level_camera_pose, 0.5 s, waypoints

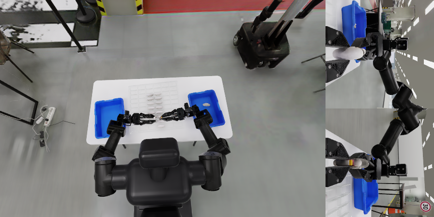R 1 1155 384, -97 16 -16, -15 3 99, 12. L -66 1163 376, 100 0 0, 0 0 -100, 22. Camera 1328, 0 93 37, 100 0 0
R500789346403516484485503599012 L483791344600500500500500400022

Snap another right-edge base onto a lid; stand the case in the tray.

R497788346401500485485503599000 L483791344600500499499500400000
